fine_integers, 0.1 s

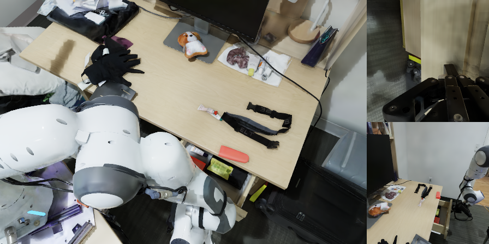R 441 -358 -158, 58 17 -80, 76 24 60, 0. Camera 231 -433 931, 30 34 -89, 74 -67 0
44148,-35822,-15770,15798,21405,7119,0

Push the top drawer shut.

48377,-34363,-16223,15466,20993,7936,26
